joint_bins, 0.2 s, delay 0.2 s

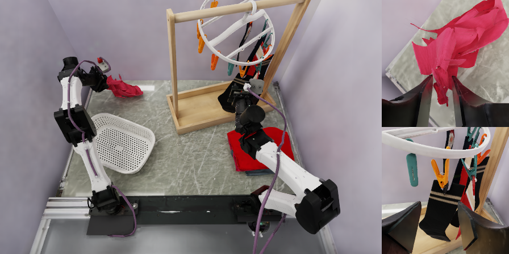R joints 30 64 48 30 36 -9, 369 -209 368, 98 -11 19, -12 -99 2, 52. L joints 20 139 133 -48 42 60, 578 421 145, 64 -49 -60, -72 -65 -23, 29. Camera -176 5 957, 52 -2 -85, 0 -100 2

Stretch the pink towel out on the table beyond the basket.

128 128 128 128 128 128 156 130 131 117 137 122 141 0
